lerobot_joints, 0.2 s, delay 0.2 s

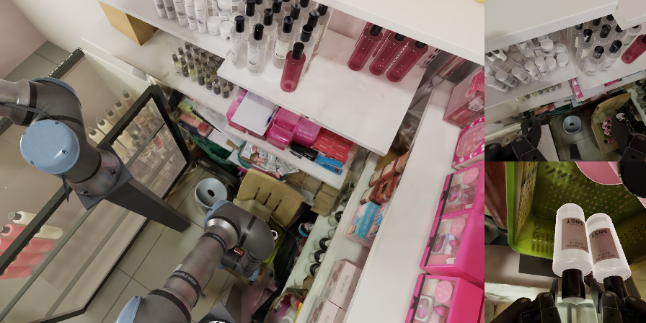R joints 112 43 63 -213 -131 -114, 341 -212 -771, 44 -53 -72, 77 64 0, 44. L joints 72 -126 113 -102 -82 -17, 371 365 302, 46 0 -89, 1 -100 1, 88. Camera 189 -182 645, 23 28 -93, 77 -64 0
{"right_j1.pos": 112.0, "right_j2.pos": 42.9, "right_j3.pos": 63.5, "right_j4.pos": -212.7, "right_j5.pos": -131.4, "right_j6.pos": -114.2, "right_grip.pos": 51, "left_j1.pos": 72.0, "left_j2.pos": -126.3, "left_j3.pos": 112.6, "left_j4.pos": -102.0, "left_j5.pos": -81.9, "left_j6.pos": -17.2, "left_grip.pos": 100}

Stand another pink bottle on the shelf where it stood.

{"right_j1.pos": 114.7, "right_j2.pos": 39.7, "right_j3.pos": 69.0, "right_j4.pos": -212.7, "right_j5.pos": -132.1, "right_j6.pos": -110.8, "right_grip.pos": 50, "left_j1.pos": 72.0, "left_j2.pos": -126.3, "left_j3.pos": 112.6, "left_j4.pos": -102.0, "left_j5.pos": -81.9, "left_j6.pos": -17.2, "left_grip.pos": 100}
